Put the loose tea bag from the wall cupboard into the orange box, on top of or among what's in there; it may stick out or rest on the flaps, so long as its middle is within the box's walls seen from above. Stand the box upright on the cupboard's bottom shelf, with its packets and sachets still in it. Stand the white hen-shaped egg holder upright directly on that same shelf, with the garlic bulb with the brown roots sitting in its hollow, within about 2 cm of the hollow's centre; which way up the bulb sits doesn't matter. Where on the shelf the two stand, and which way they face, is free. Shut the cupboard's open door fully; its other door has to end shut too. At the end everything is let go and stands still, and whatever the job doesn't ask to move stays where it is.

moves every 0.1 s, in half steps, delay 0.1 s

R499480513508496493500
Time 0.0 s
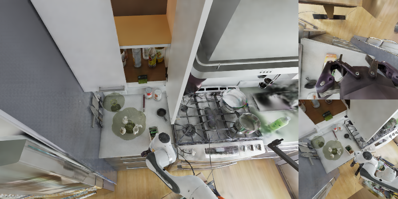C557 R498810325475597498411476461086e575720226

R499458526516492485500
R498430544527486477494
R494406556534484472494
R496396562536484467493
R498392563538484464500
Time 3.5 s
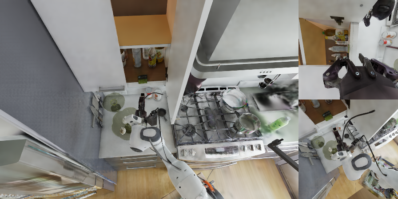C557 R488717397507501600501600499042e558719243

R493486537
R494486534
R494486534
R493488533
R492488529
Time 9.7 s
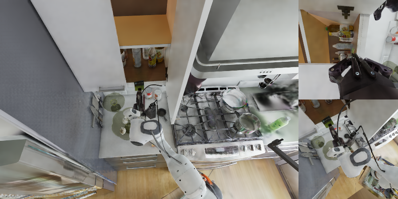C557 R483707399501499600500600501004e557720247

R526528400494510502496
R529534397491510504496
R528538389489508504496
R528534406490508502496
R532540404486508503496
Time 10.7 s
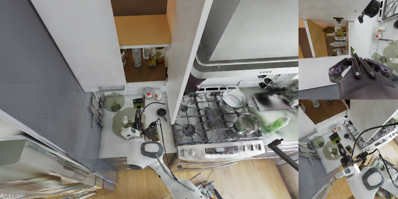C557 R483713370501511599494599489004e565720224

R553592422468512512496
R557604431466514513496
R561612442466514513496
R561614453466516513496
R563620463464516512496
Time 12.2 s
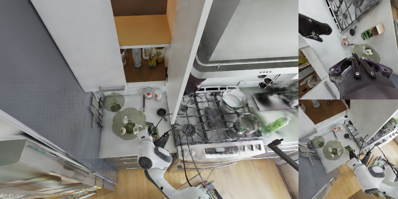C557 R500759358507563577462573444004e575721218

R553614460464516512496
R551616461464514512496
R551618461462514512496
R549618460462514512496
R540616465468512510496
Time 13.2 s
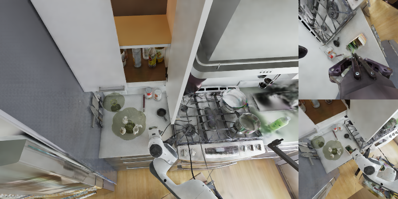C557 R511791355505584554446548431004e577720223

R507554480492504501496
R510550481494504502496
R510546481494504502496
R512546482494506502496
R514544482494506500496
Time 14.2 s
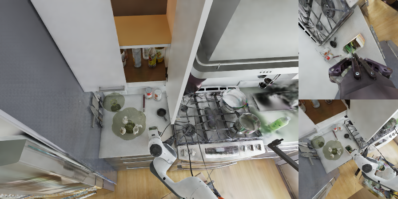C557 R510798355503585552447546429004e575720226

R517524483497508499496
R517524483497508499496
R517520483497506499496
R514512486
R509504490
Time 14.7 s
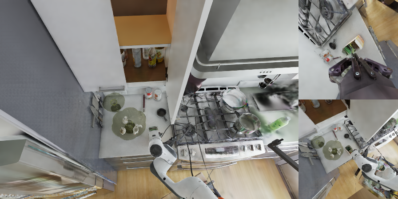C557 R511801354504586551445544429004e575720225

R506496493
R504494494
R503494497
R501496497
hold
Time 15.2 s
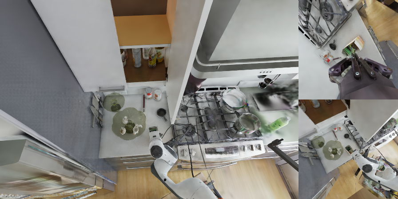C557 R512801353504586551444545430004e576720224

hold
hold
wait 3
R498512505
R497526510
R497542514
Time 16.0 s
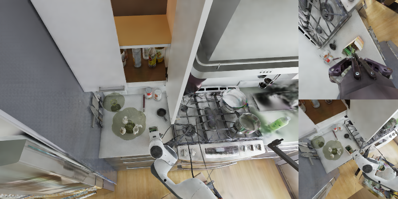C557 R513802352505586551445545430004e575720225

R493556520
R490564525
R487566528
R487550522
R488530518
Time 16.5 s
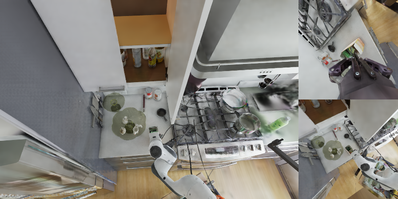C557 R513811355506586551445545430004e573719228

R487514511501498504522
R488504509501498504522
R490500508501500504520
R490500508501500504510
R492482501
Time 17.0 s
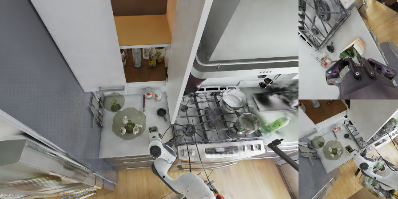C557 R513813355506586550445545430026e571719230

R493462492
R483436483501502504500
R473414474501506504500
R446428476501514508511
R423452485500520511511
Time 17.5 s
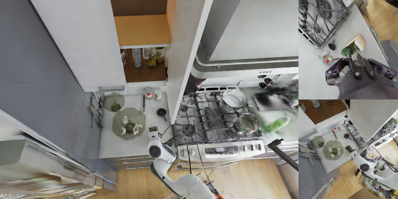C557 R509804355505584553442546432029e571719229

R408480495499526513507
R401500504497528514508
R398510514498530516508
R397512522498530516506
R430508523497522510500
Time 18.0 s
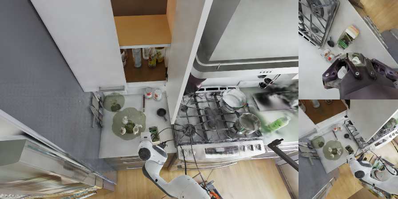C557 R492801354504584555428540443045e567719232

R431506527499522509508
R427504528502524510509
R415502529502528512506
R433502521501520508500
R428506525502520512508
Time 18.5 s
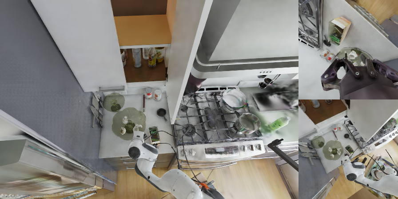C557 R477803356503583556418534454054e559719241

R426508531506520517508
R422508532508520521505
R410512534513518527505
R406514539515516533505
R425512533513512527505
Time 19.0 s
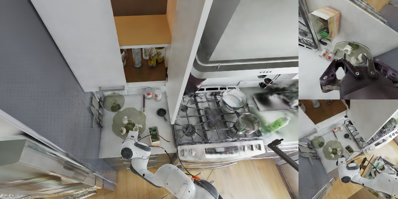C557 R466804360499580560410526465064e554720248

R431514533513510527504
R439510532513508527500
R443508530515506527500
R458506525510504520500
R464506523508504516505
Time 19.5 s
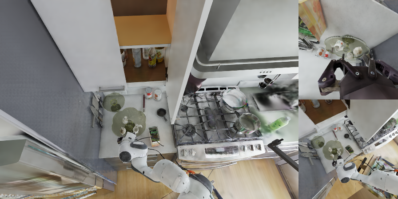C557 R454807365489572568405511472071e550722255

R467502521508504514505
R469500520508502514500
R471502520507502512500
R473502519507502512500
R475502518506502510500
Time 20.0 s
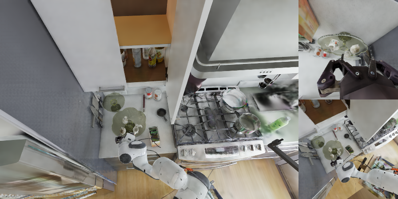C557 R449808367484568572404505474076e548723258

R475502518506502510500
R477502518505500509500
R482500515505500507500
R487498511
R491496510
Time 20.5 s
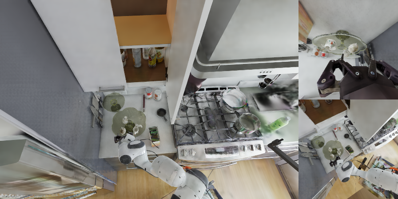C557 R447808368481565574403501475076e547724260

R490496508
R492496507
R492498507
R493500505
R496500501
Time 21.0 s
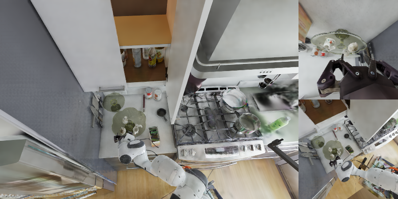C557 R446808369481564574403500475076e547724261

hold
hold
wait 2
R499514509
R494526517
R490546530
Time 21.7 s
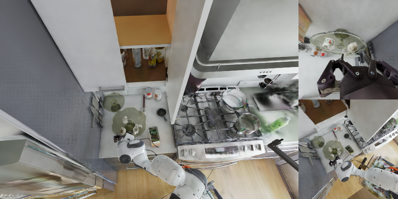C557 R446809370481564574403500475076e546725263

R483560539
R480562544
R477558545
R477548545
R478540543
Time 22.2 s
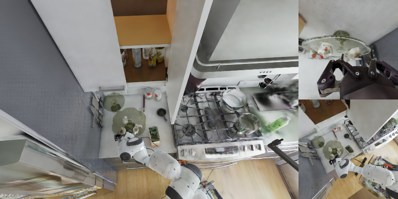C557 R444819376481565574403501475076e542729269

R482524531
R486512520
R489502511
R493496505
R494494502
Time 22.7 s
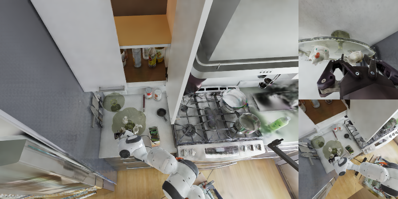C557 R442823380481565574403501475076e540732274

R496496501
R498498501500500500460
R500500500500500500460
R500502500500500500460
R501502502500500500460
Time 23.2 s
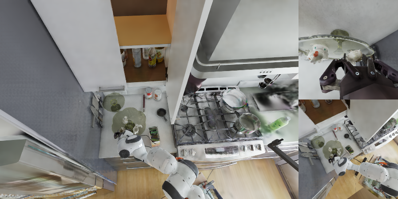C557 R442822380481564574403500475052e539732274

R500502500500500500460
R500502500500500500460
R500484500500500500460
R500464500500500500460
R500438500
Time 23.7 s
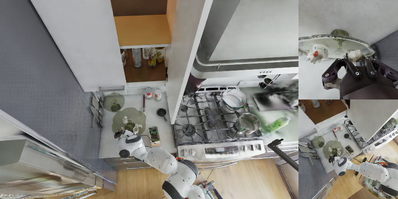C557 R442822381481564574403500475048e540732274

R503416497
R512402493
R524396491501502497490
R553420493505506496490
R580446495507512495490
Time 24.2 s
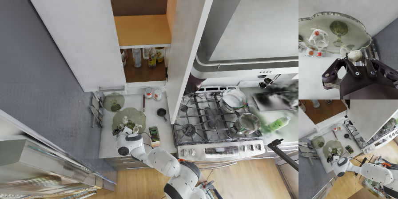C557 R441808382479563575403498475048e542730270

R603480495509516495490
R617500493509518495490
R616508490509520496490
R606506487509518496490
R593500486510516498490
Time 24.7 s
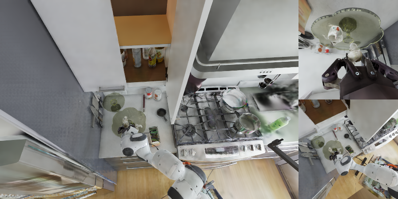C557 R454805385485559580402499482048e546726266

R569496484507512497490
R560494483506510498490
R554494485506510498490
R553494486506510498490
R553494488506510498490
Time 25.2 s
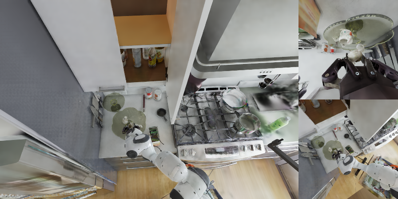C557 R462806385489556582401499487048e548725263

R549492488505508496490
R549492488505508496490
R547492488505508496490
R544492487503508497490
R538492488503506497490
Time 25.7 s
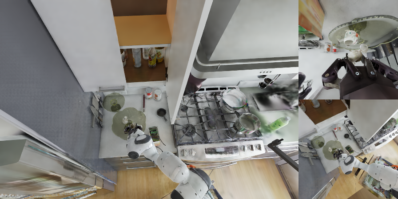C557 R467807385491554584400499490048e550724262

R534490487503506497490
R529490487503504497490
R527490487503504497490
R525492488
R525492488
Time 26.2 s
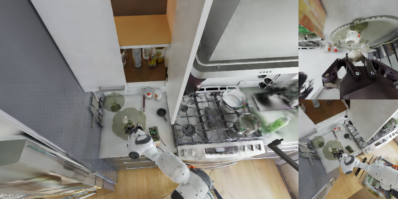C557 R468807385492554584400499491048e550724261

R521492488
R515492490
R508496493
R500498496
hold
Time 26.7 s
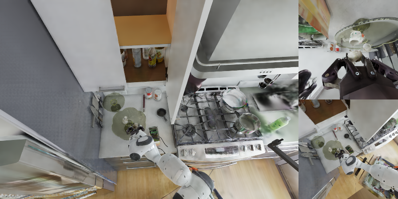C557 R471805383494553585400501493048e552723259

R496504501
R495504504
R498504505
R498502505
R495502504
R495502504
R495502504
R495502504
R495502504
R495502504
R495500504
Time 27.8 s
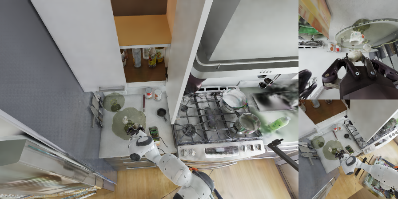C557 R471806383494553585400501493048e552723259

R495498504
R494498502
R496498501
hold
hold
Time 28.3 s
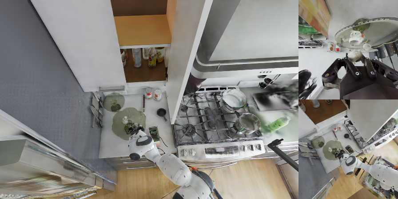C557 R471806384494553585400501493048e551723259

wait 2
R499508498500502500490
R499516498
R501526497500506500490
R501532497500508500490
R503534497500508500490
R501534497502508499490
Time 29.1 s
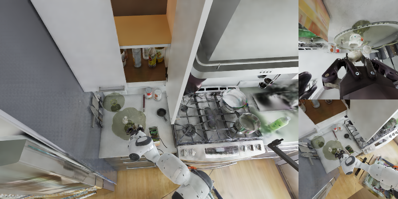C557 R471810383496554584400500495048e550723261

R502522499502506499490
R503512501502506499490
R503502503
R503498501
R503500501502502499524
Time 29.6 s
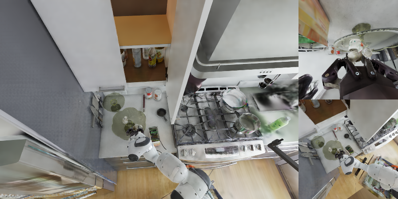C557 R471813383497554584400500497048e549724262

R503500501502502499524
R503500501502502499524
R502500499502502499517
R502490482502500499507
R503478463
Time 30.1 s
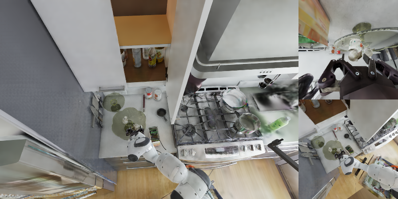C557 R471813383498553585400500498072e549724261

R504462438
R511448417
R520466407500498500500
R528486410501494497500
R534506422500492496500
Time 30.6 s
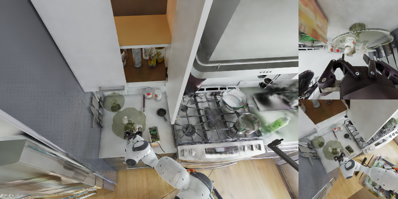C557 R467807374495552586400499495072e551722256

R535516435501492497500
R530512454
R525508460506494500500
R521502464510492503500
R520502462513492501500
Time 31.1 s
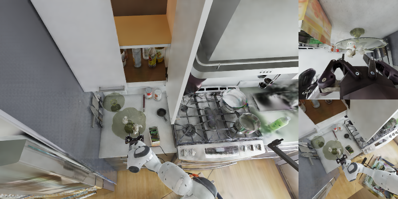C557 R470809367493549587400500492072e554720250

R522502462513494501500
R524500463513494501500
R526498462515494501500
R525496469511496502500
R524496474506498500500
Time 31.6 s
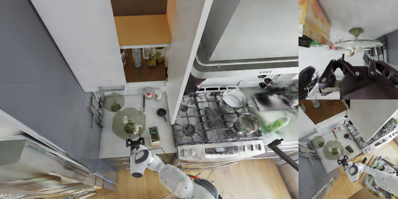C557 R470810364488540591401500487072e555720248

R522496479
R520494484
R518496485
R518498485
R516498485
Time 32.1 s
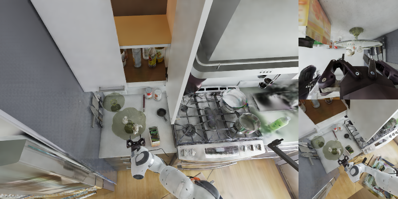C557 R471810363488540591401500487072e556720246

R513498489
R509498495
hold
hold
R497502503
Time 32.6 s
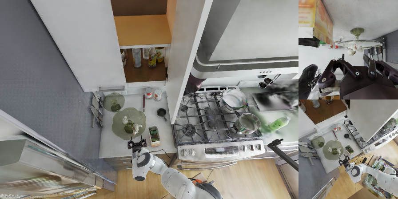C557 R473809361488539591401501487072e557719244

R497504503
R497504503
R497504503
R497504503
R497504503
R497504503
R497504503
R497502503
R495502504
R494500502
R494500502
R494498502
R496498501
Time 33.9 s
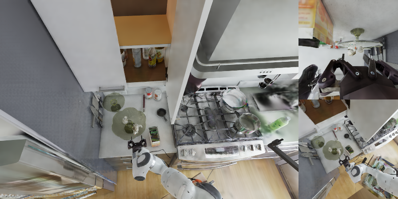C557 R473809361489539591401501487072e557719244

hold
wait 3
R499512513
R499524524500498500500
R495538543500496500500
R493552554500494500500
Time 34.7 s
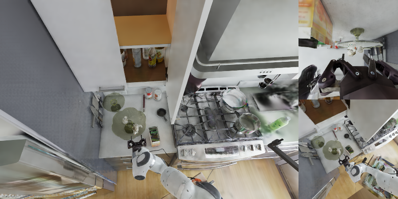C557 R473811363487539591401501486072e556720247

R491554561
R489550566498494501500
R486540563498496501495
R485528561499498503495
R484520558499498503494
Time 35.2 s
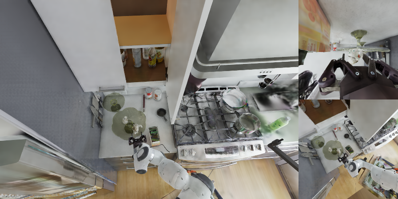C557 R472819374485539591401501484067e551722257

R482516554
R487510539
R490506525
R494502511
R495500504
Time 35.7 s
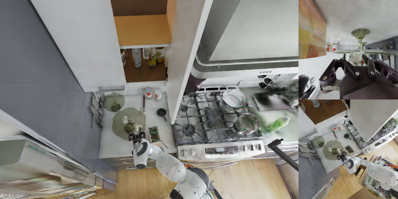C557 R471822380485540591401500483064e548725263

R496498501
hold
R499498503502500499460
R498498501502500499460
R498500501500500500460
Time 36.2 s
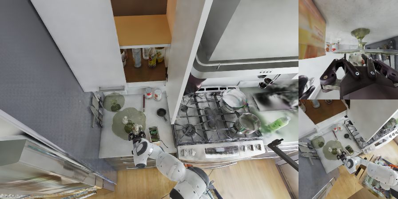C557 R471822381484539591401500483050e548725264

R498500501500500500460
R498500501500500500460
R498500501500500500460
R500486500500500500460
R499472498
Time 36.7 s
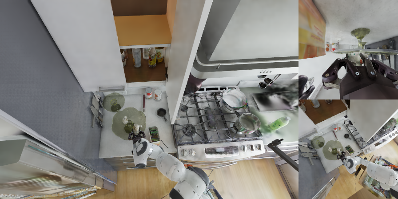C557 R470822381484539591402500483048e548725263

R501442497
R503412497
R507384495
R510366494
R509358496
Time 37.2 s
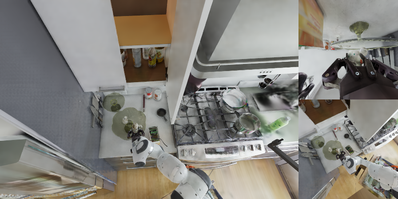C557 R468810382483540590402498483048e550723260

R509356501
R503354514498498494490
R499354524495496493490
R493352537493496492490
R488352547493494492490
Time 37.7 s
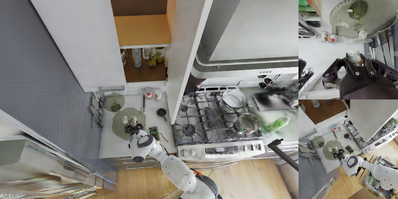C557 R467784385483541589402498482048e555721254

R483354551493494492490
R480356553493492492490
R481356552493490494490
R483358551495490493490
R493360548495486493490
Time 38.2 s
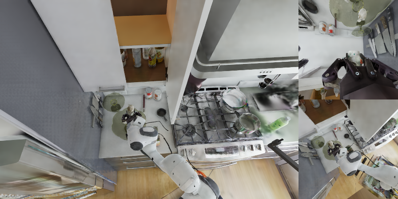C557 R464758392480545587402498479048e556721253

R499362543497486493490
R511362534500482494490
R521360526500480494490
R532362516502478495490
R540362508505476496490
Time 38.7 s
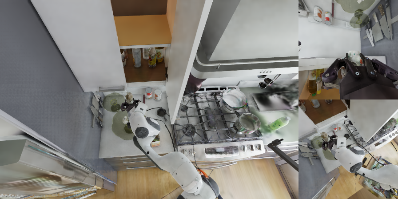C557 R465727399469543585406497467048e556721255

R546366502505474496490
R551366498505472496490
R550396517504474494490
R544426537502478495490
R527462541500484494490
